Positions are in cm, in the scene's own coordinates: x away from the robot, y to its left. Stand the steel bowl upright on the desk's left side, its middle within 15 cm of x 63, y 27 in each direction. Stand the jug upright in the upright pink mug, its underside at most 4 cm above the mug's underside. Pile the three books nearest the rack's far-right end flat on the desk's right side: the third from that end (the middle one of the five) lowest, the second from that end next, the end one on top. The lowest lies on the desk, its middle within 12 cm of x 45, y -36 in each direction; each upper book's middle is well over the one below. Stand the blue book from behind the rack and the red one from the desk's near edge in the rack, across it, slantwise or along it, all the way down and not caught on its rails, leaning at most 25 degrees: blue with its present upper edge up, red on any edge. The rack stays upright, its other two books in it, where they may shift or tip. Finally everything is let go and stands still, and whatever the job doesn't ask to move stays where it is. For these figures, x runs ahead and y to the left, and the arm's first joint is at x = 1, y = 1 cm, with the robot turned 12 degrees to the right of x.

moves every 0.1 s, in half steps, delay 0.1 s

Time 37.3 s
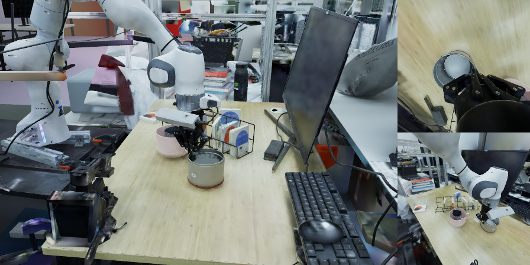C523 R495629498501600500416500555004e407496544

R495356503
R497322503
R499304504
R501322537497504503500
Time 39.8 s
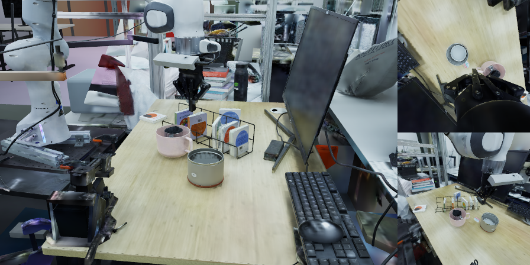C523 R496591506502600502416501554002e392485551

R511600465499502502537
R507638454497502503528
R504648457497502503520
R502644463497500503511
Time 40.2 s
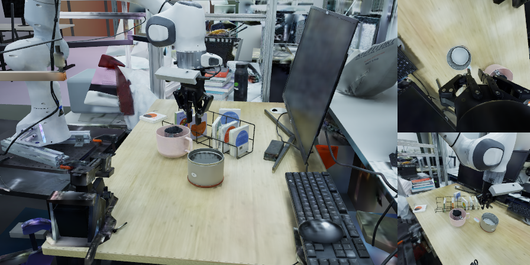C523 R497603502502600500417501555034e397488549

R501624477
R500606487
R501578496
R500560500
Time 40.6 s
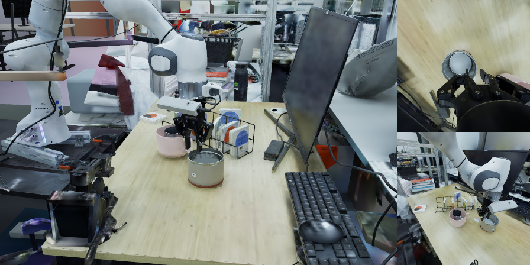C523 R497624498500600499417501555041e406496545

R497544503
R495538503
R495524506
R495514506
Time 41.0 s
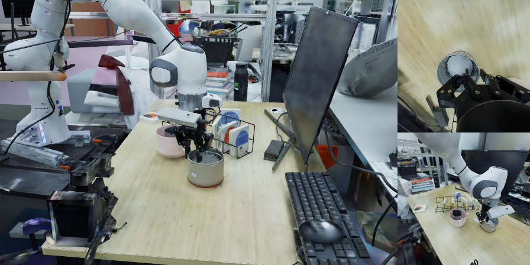C523 R497631497500600499417501555041e409499544

R495506506
R497502507
R497500507
R495500506
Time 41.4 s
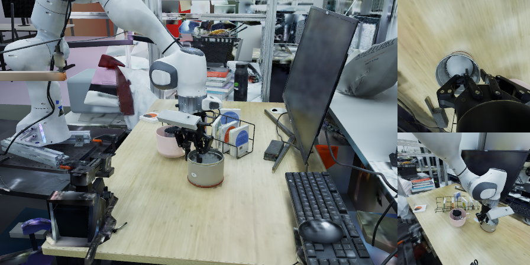C523 R497631498501600499417501555041e410499544

R495500503
R493500502
R495498503
R496498502
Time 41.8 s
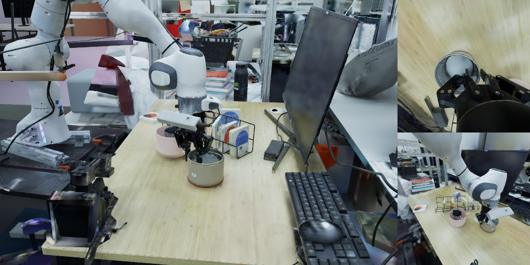C523 R497632498501600500417501555041e409499543

R497496503
R499496502
R497494500
R497496500
R497496500
hold
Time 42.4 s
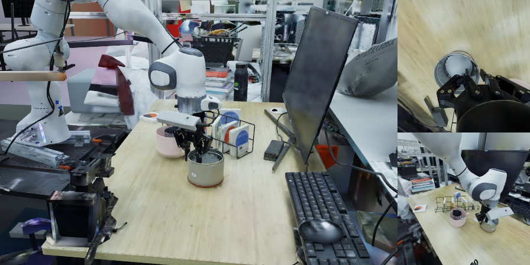C523 R497631498501600500417501555041e409499543

hold
hold
hold
hold
R500500500500500500460
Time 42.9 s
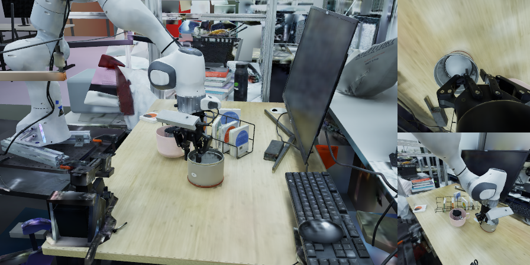C523 R496631498501600500417501555041e409499543

R500500500500500500460
R500500500500500500462
R500500500500500500472
R500500500500500500481
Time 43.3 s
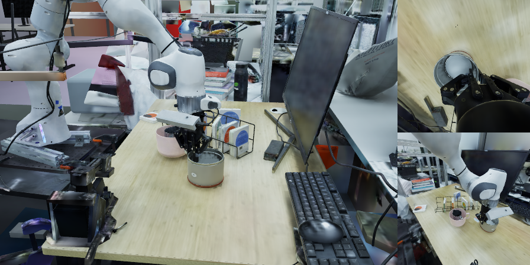C523 R496631498501600500417501555015e409499543

R500500500500500500491
hold
hold
hold
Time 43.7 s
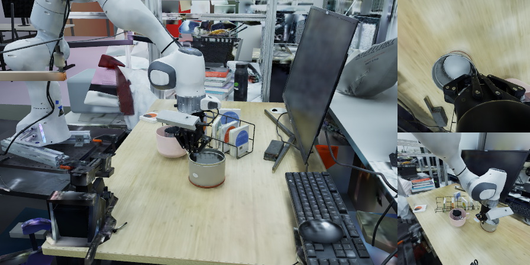C523 R496631498501600500417501555004e408498543

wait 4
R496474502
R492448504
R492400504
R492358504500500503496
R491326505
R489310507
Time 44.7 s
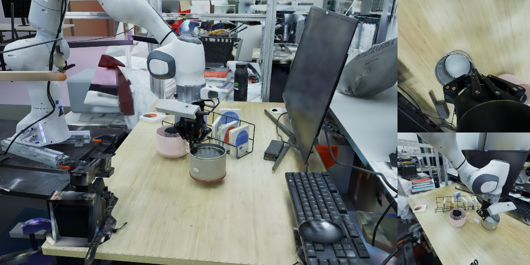C523 R497620499502600500417502555002e404494545

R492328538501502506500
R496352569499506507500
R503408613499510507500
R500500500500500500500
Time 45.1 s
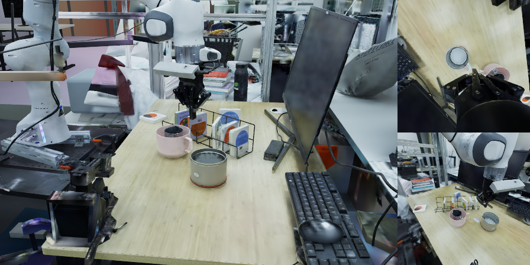C523 R497592507503600502417502555001e393485550

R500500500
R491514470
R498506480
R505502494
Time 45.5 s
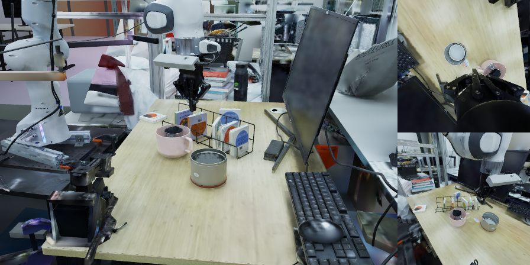C523 R496591507503600502416502555001e391484552

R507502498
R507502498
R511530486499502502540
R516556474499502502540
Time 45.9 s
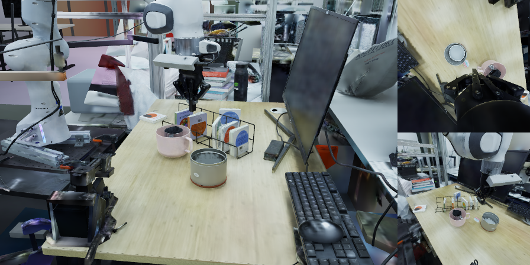C523 R496591507503600502416502555002e392484552

R516602459497502503537
R511640445498502506529
R507650444498502506520
R506646451498502506511
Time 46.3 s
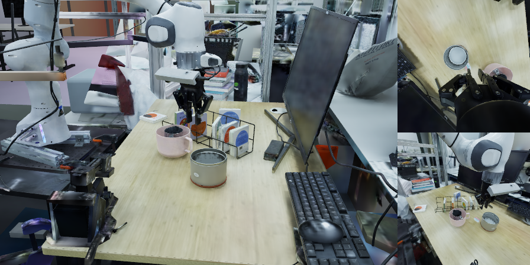C523 R497603503502600501417501555034e397488549

R508626465
R510610478
R513584484
R513564487
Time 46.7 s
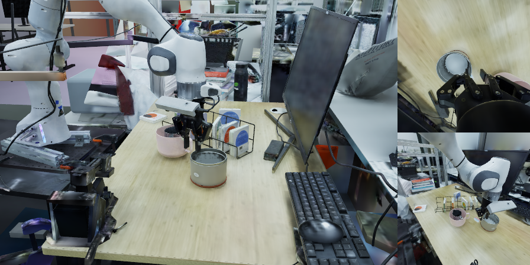C523 R496624499500600501417500556041e406495545

R510550490
R508542494
R507530495
R507520495
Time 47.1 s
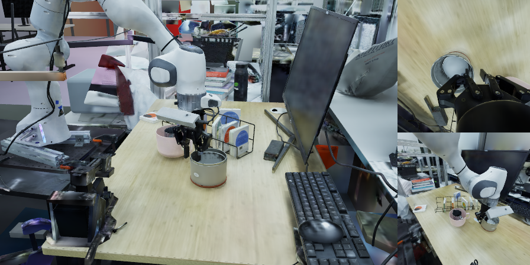C523 R496630499500600500417500556041e408498543

R508512496
R508508496
R508506496
R508506496
R507506495
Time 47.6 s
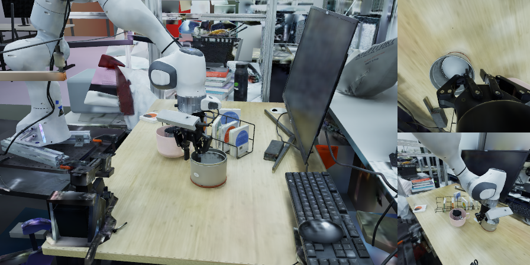C523 R496632499500600500417500556041e409499543

R505504497
R503502497
R500500500
hold
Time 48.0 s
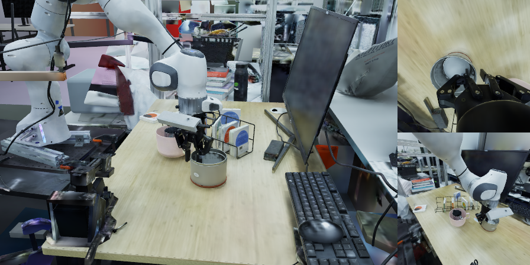C523 R497632498500600500417500556041e410500542

hold
hold
R499498502500500500460
R499498502500500500460
R499498502500500500462
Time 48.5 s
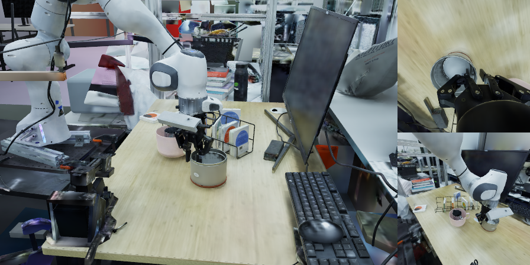C523 R497632498500600500417500556033e410500542

R499498502500500500472
R499498502500500500481
R499498502500500500491
R496500502500500500495
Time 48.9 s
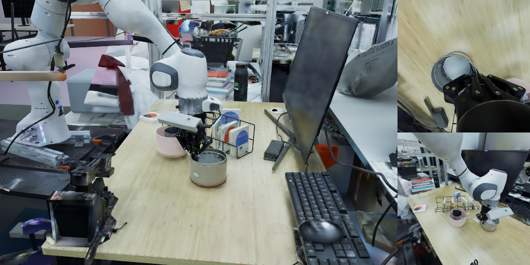C523 R497632498500600500417500556005e410500542

R494500501
R496500499
R496500499
R494500501
R494500501
R496500499
R496500499
R496500499
R496500499
R496500499
R496500499
R497500500
hold
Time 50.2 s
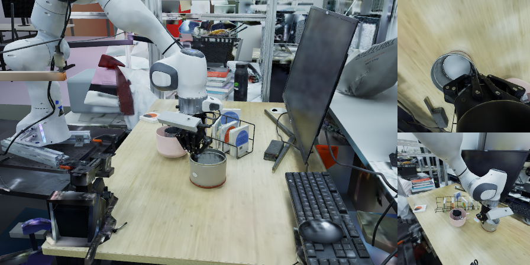C523 R497632498500600500417500556005e410500542

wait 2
R493492505
R489484507
R495478503
R504470501
R510472498
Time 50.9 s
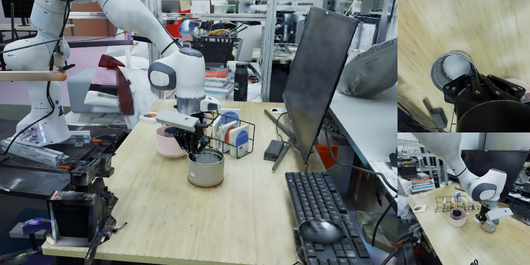C523 R495632499500600500417500556005e409499543

R511474499
R510478500
R507482501
R507482501
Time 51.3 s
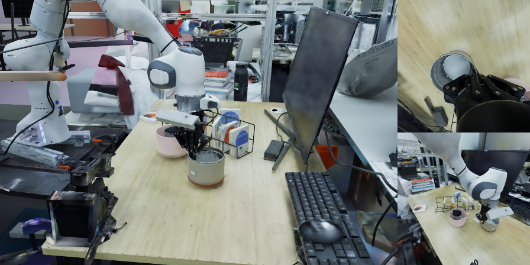C523 R496631498501600500417500556005e408498543

R507484501
R508486499
R508492499
R508498499
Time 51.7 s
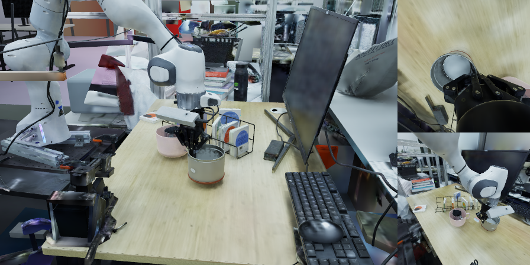C523 R496628498500600500417500556005e408497543

R506504499
R504506501
R503506500
R503506500
R503506500
R501506498
R503506497
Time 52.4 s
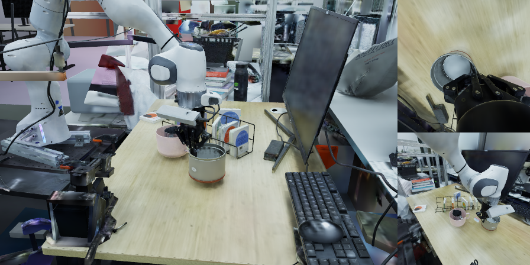C523 R497628499500600501417500556005e408497543

R503504497
R503502497
hold
hold
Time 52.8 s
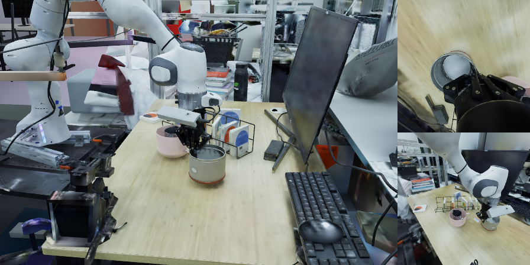C523 R497629499500600501417500556005e408498543

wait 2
R494476501
R489454504
R489430504500498500496
R488410506
R488388506
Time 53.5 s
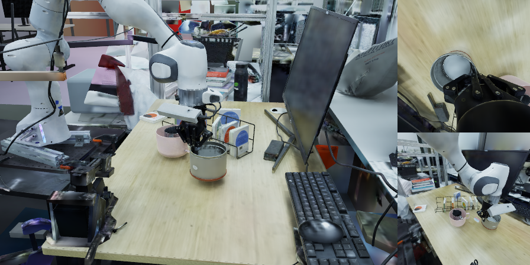C523 R498625498501600500417500555005e407496544

R486374504
R487366507
R486362511
R490374541
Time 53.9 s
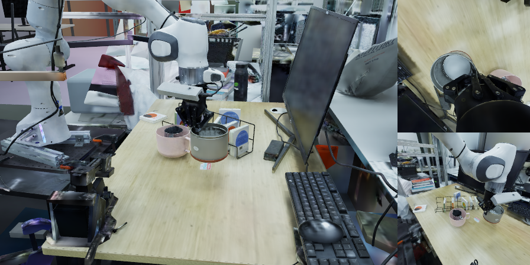C523 R498608499501600500416500554005e401491546

R492388571499506502496
R498424617499508502496
R502454653499510502496
R497482675500512503496
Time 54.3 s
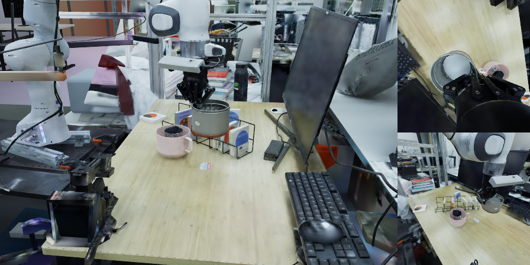C523 R500592508501600500416501555005e394486551

R486496682500512503496
R480500680499514502496
R477498674500514500496
R478494670498514499496
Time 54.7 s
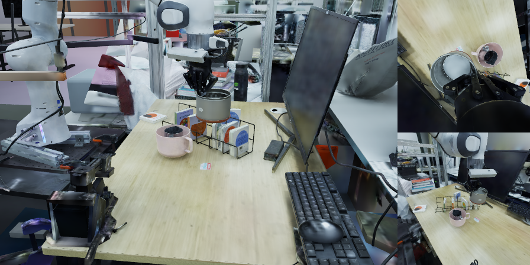C523 R502592536499600501419499558005e392484558

R480492667497514497496
R483494667497514497496
R486496666498514496496
R489496666498514496496
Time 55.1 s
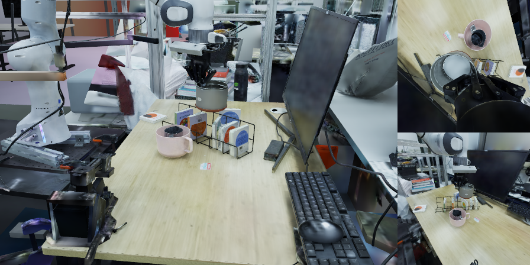C523 R501591563498600501421498562005e390482564

R490498665498514496496
R493498664498514496496
R498498664498514496496
R505498664498514496496
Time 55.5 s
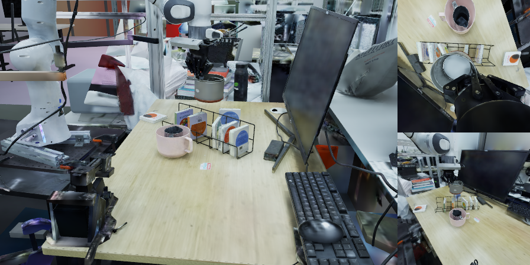C523 R500591592498600501425499566005e391483570

R511500667498514496496
R516504668500514497496
R516506670500514500496
R517514669499514502496
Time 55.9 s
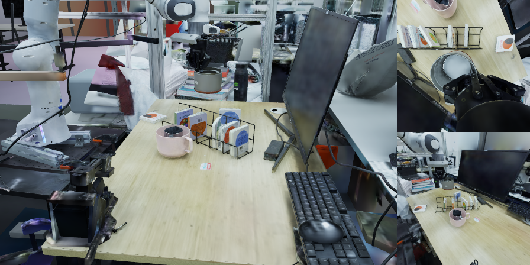C523 R500590615501600500428500569005e393484575

R517520669499514502496
R521560649499512502496
R522598629499512502496
R520640583497510503496
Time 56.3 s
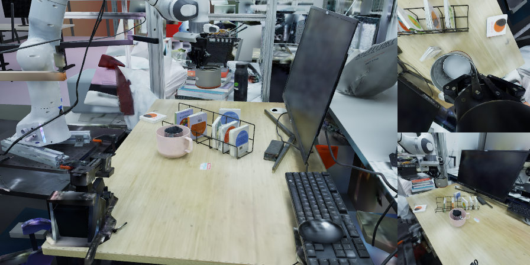C523 R501593639501600500431501572005e401490581

R522666549499508502496
R521660522
R516644508
R512602504
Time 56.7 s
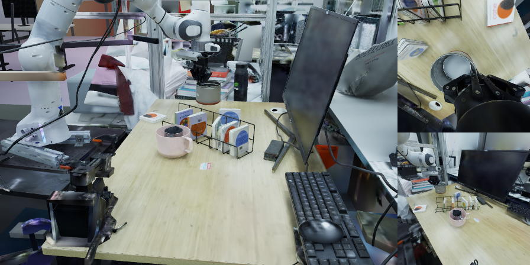C523 R502616647499600499432500573005e411500587

R508566506
R506540508
R505528507
R502526504
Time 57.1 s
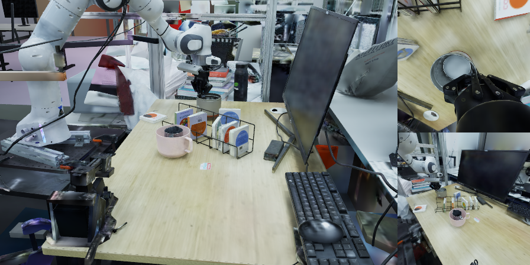C523 R502628647498600500432499574005e416506588

R497530500
R497524500
R497518500
R496510502
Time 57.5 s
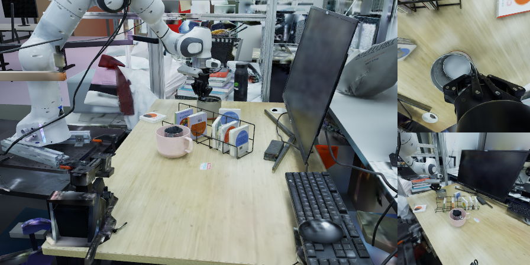C523 R502631647499600500432499574005e416507589

R496506502
R496504502
R496504499
R494504498
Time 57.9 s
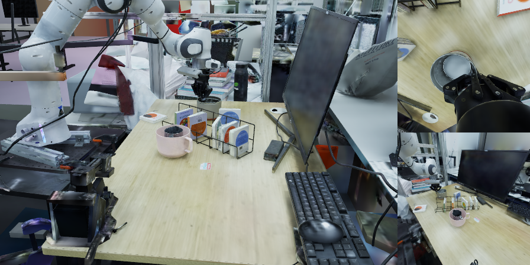C523 R503632647500600500433500574005e417507589

R495502496
R495498496
R497498495
R497498495
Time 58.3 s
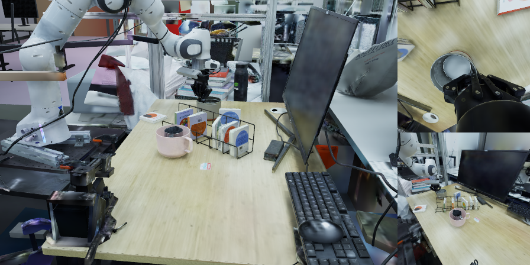C523 R502632647500600500434501575005e416507589

R495498496
R495498496
R497498497
R497498497
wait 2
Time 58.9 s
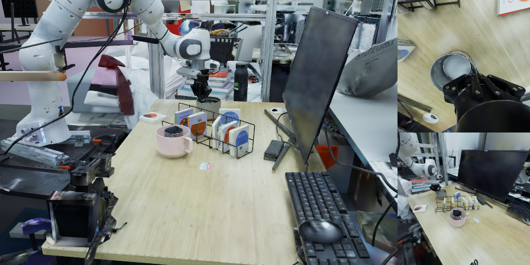C523 R502632647500600499434501575005e416507589

hold
hold
hold
R502498501502500501536
R502498501502500501536
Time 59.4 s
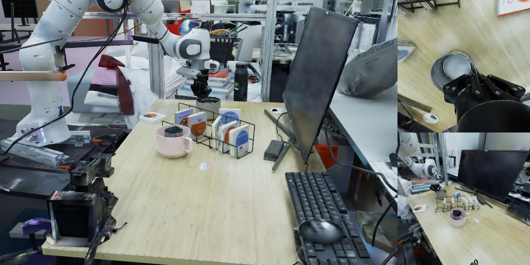C523 R502632647500600499433501575006e416507589

R502498501502500501534
R499500502502500501525
R497504500502500501516
R496506502502500501507
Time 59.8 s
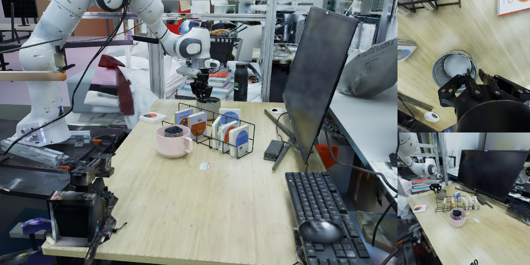C523 R502631647501600499434501575037e416506589

R496506502
R497504503
R499502504
R499502504
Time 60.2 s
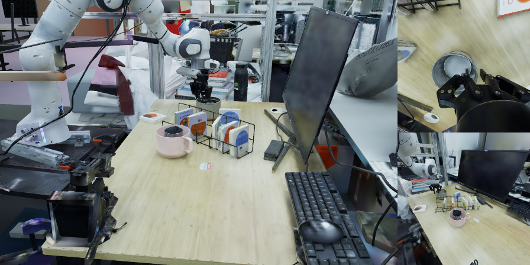C523 R502632646500600499434501575041e416506589

R500502503
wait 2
R497478500
R493454497
R493420497
R492394494
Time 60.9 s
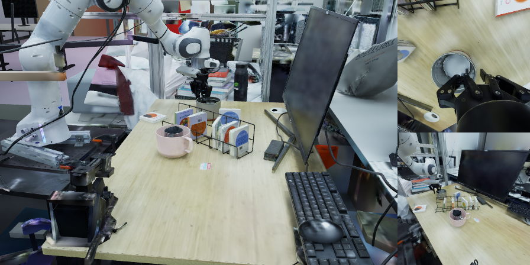C523 R502630647501600501434500575041e415505588

R492366475496494502500
R494348459496492502500
R508378414496486502500
R520414374497480503500
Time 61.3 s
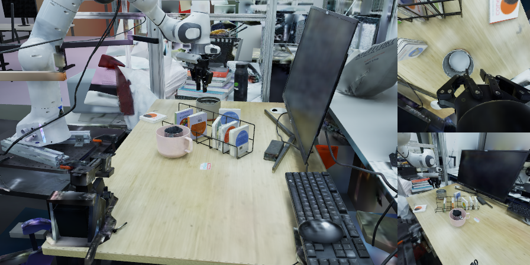C523 R504609644502600501432500573041e409498584

R524458341496474505500
R521488326496472505500
R517498323497470503500
R515498329497470503500
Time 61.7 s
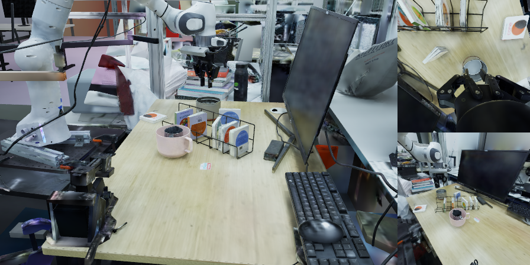C523 R508604623501600500425500566041e406493577

R515492332499470502500
R519488335500470500500
R520488336501470498500
R523488336500470497500
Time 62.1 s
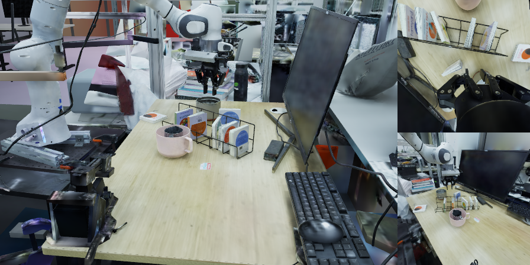C523 R512605597499600500416499554041e405492569

R523490336500470497500
R524492337498468499500
R528518355500472497500
R534542373501474498500
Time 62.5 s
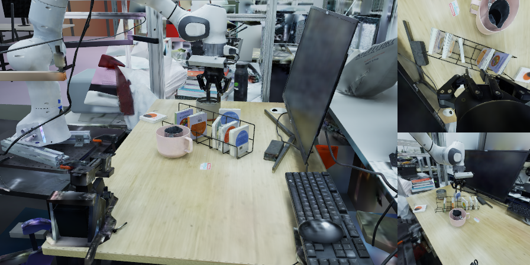C523 R515605568499600500408500540041e406492561

R529562420501482498500
R520574460501488498500
R519556490500494500500
R517532501
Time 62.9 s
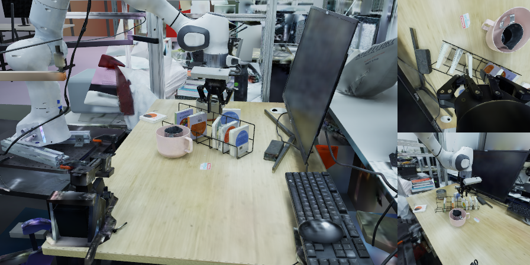C523 R515614558499600501406499534041e408494557

R517510501
R520498498
R520496498
R517498495
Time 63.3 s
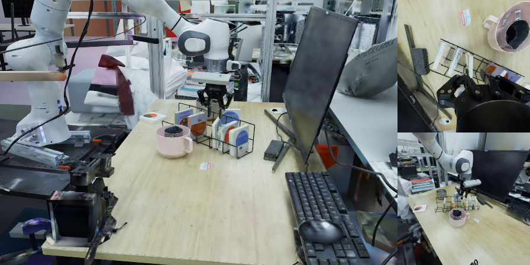C523 R516615558499600501406499534041e409496557

R511502496
R507506495
R504506495
R501504496
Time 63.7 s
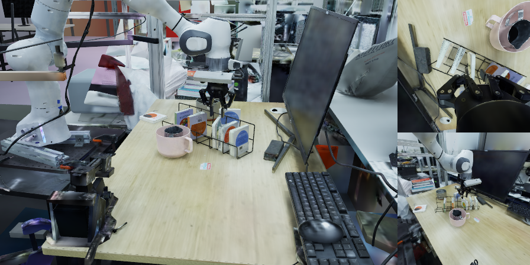C523 R518615558500600500406500533041e410496557

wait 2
R497498500
R496498502
R496498502
R496498502
R496498502
R496498502
R496498502
R496498502
R496498499
R496498499
R496498499
R497498500
R497498500
R498500496500494500500
R498504493500490500500
R501518493501490498500
